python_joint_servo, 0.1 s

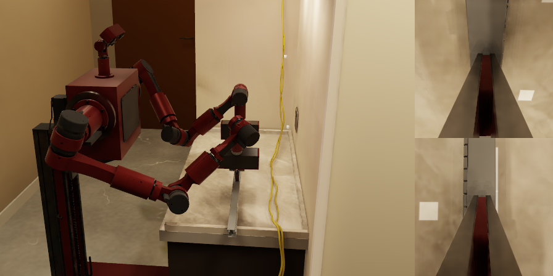R joints 156 -99 -105 -65 40 116 -52, 500 -30 57, 1 44 -90, 100 0 1, 0. L joints -130 -131 94 -90 47 132 91, 498 239 49, 1 11 -99, -100 0 -1, 0. Camera 559 -1715 829, -10 93 -34, 99 10 0
right.servo_j([2.722, -1.732, -1.832, -1.141, 0.696, 2.030, -0.912])
right.gripper.move(0.000)
left.servo_j([-2.267, -2.281, 1.643, -1.568, 0.812, 2.304, 1.596])
left.gripper.move(0.000)

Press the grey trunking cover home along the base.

right.servo_j([2.716, -1.737, -1.827, -1.142, 0.696, 2.036, -0.907])
